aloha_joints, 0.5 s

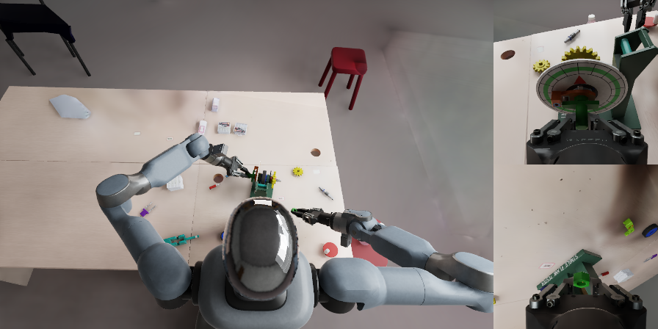R joints 9 1 -83 116 -99 1 23, 352 -186 98, 42 74 -53, -62 66 43, 23. L joints -16 -48 61 -80 -38 7 55, 513 17 117, -3 -70 -71, -98 17 -12, 18. Camera -116 27 1247, 52 0 -85, 2 -100 1
[-0.275, -0.838, 1.063, -1.388, -0.668, 0.120, 0.966, 0.17, 0.165, 0.012, -1.457, 2.018, -1.726, 0.015, 0.401, 0.23]

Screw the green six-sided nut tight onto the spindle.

[-0.275, -0.838, 1.063, -1.388, -0.668, 0.120, 0.966, 0.00, 0.149, 0.116, -1.456, 1.921, -1.343, -0.015, 0.450, 0.00]
